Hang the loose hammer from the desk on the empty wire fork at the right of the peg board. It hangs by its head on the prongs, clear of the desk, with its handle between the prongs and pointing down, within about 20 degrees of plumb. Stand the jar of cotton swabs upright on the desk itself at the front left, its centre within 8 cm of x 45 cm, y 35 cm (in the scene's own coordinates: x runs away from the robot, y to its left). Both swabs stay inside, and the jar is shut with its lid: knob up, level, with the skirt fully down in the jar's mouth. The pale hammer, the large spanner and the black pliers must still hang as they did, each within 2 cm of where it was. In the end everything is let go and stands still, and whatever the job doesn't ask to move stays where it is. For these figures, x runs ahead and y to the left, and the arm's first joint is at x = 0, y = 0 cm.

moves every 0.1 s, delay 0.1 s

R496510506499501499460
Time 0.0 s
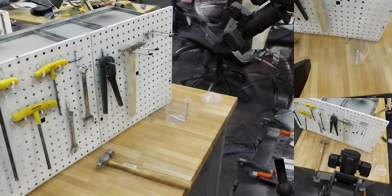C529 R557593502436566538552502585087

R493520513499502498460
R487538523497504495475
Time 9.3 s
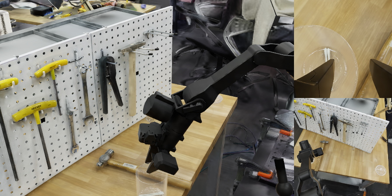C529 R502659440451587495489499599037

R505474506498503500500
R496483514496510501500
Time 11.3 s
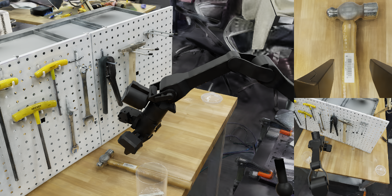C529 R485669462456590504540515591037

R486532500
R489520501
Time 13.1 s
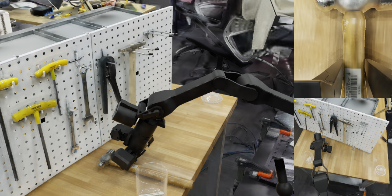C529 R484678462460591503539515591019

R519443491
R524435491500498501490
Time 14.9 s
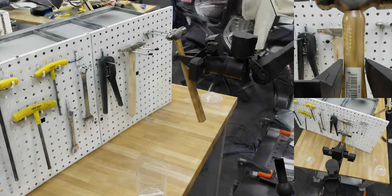C529 R526599503416493554554502584019

R505496519507507509490
R502496509503503505490
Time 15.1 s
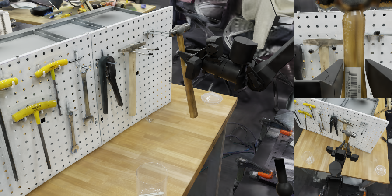C529 R527599507420484558558502581019

R501498503
R501497500
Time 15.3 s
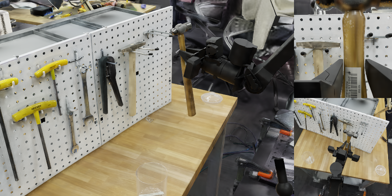C529 R527599508421483558559502581019

R500498499
R500498499
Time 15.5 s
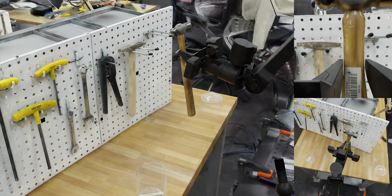C529 R527599508420483558559502581019

R500497500
R500497500
R500498500
hold
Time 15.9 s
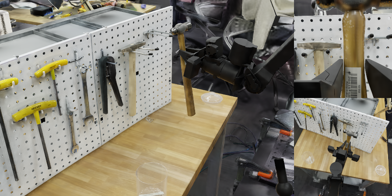C529 R527598508421482558559502581019

hold
hold
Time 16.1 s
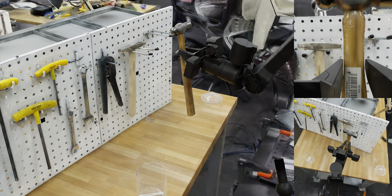C529 R527598508421482558559502581019

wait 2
R501498511501500501490
R502498523502500503490
R502497533504500504490
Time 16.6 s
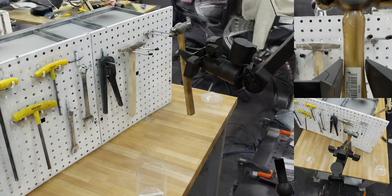C529 R527598512421480558559502581019

R501497535504499504490
R497497528504499504490
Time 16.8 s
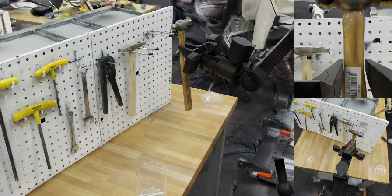C529 R527598519421476557558502581019

R493497522504499504490
R488498513503499503490
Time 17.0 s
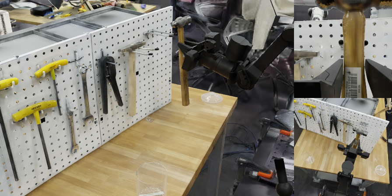C529 R526597524422473556558502581019

R487499510502500502490
R486500509502500502490
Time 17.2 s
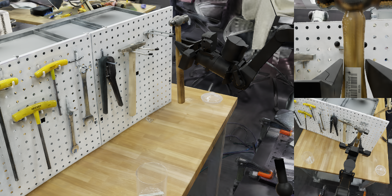C529 R523597526422471555557502582019

R485501510503500503490
R484501511503500504490
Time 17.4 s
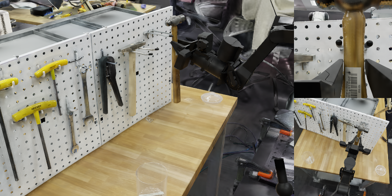C529 R520598528422469555557502582019

R484501512503500504490
R484501513503500503490
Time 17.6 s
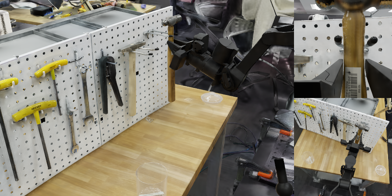C529 R517598530423466554557501582019

R484502514503500503490
R487506513502501502490
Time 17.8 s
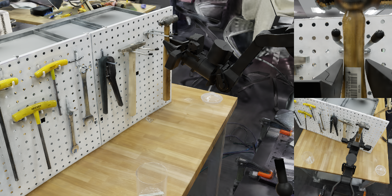C529 R514599533424463554557501582019

R490509511502501502490
R494512506
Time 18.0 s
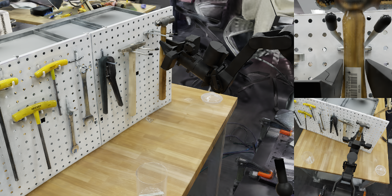C529 R511601535425462553558501582019

R498513502
R499514501
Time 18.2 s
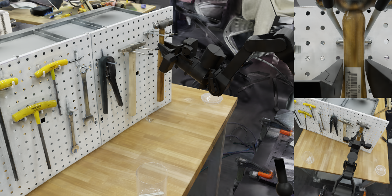C529 R511604536425461554558501582019

R499513501
R500507500
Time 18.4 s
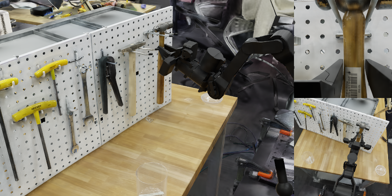C529 R511606536425461553558501582019

hold
hold
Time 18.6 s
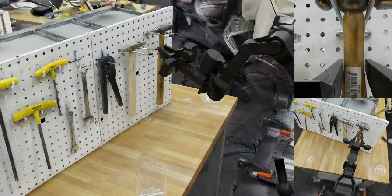C529 R511606536425460553558501582019

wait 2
R500501501500500499528
R500502501500500499528
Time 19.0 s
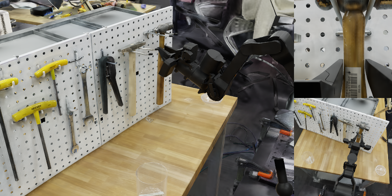C529 R511606536425460553558501581020

R499501499500499500525
hold
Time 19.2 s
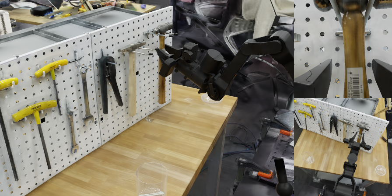C529 R511606536425460553558500582048

hold
hold
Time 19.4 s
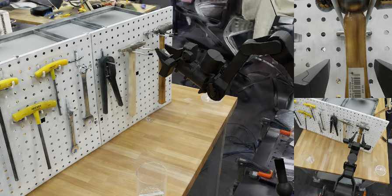C529 R511606536425460553557500582046

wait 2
R508502494497500497500
R517505487495500493500
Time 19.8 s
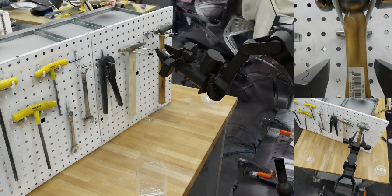C529 R512607535424462553557500582046

R528512487491502488500
R535517491489503484500
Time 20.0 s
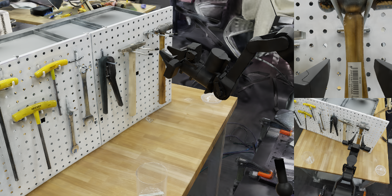C529 R517608531422470555557500582046

R538526507485505480500
R538532523483508477500
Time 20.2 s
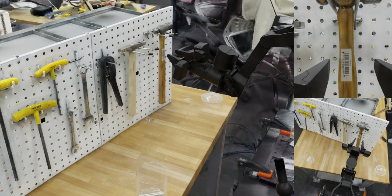C529 R525613532421486560560500580046

R539537532480510475500
R541540533478511475500
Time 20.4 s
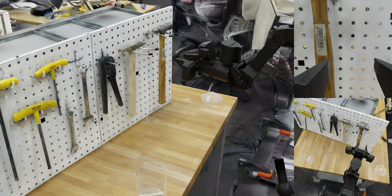C529 R533620538425509566566499575046

R542541534477511476500
R543541534476511477500
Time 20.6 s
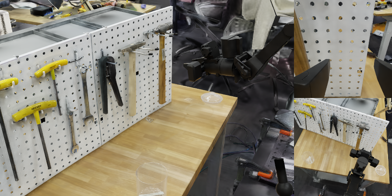C529 R542629545434532568571498570046

R542539534475511478500
R542539533474511479500
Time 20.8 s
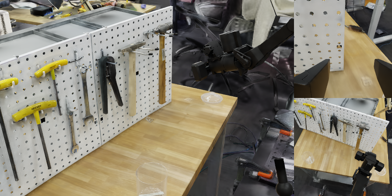C529 R551636552446553565576498565046

R541538531473511481500
R540536531473511483500
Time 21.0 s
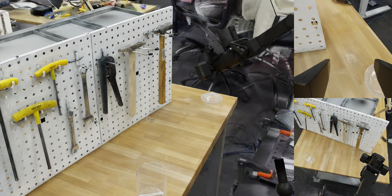C529 R559644558460571557581498559046

R534530525477509486500
R528526521481508489500
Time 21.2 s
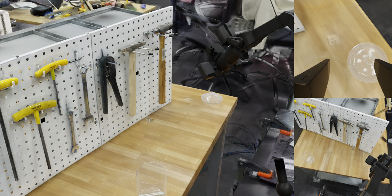C529 R567651564472584547585499553046

R519518515486505493500
R513512511491503495500
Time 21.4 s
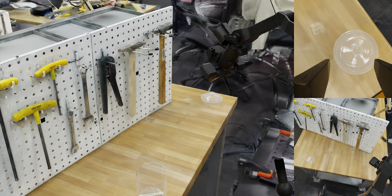C529 R571655567479590538587499549046

R507505505496502498500
R501501502
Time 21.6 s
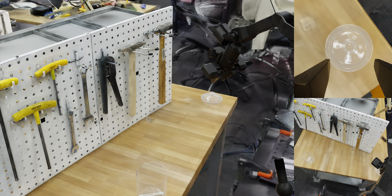C529 R572656568481592535588500548046

R500500500
hold
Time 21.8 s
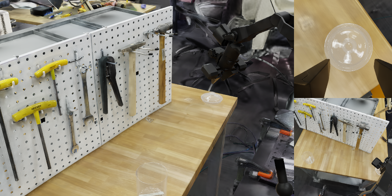C529 R572656568481592535588500548046

hold
R498508504
R496517508
R494527512
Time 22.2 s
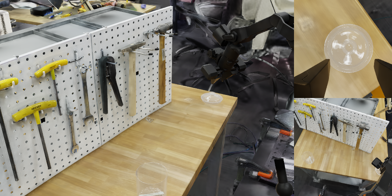C529 R571660569481592535588500548046

R492532514
R494530512
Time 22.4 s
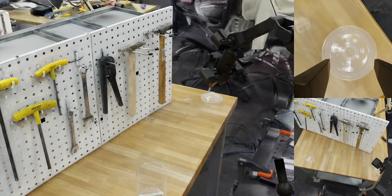C529 R570666572481592535588500548046

R496525510
R498518506
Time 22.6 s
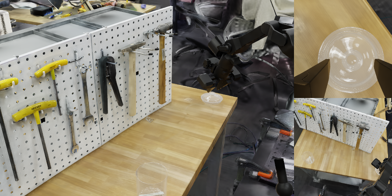C529 R569671574481592535588500548046

R498512504
R499506502
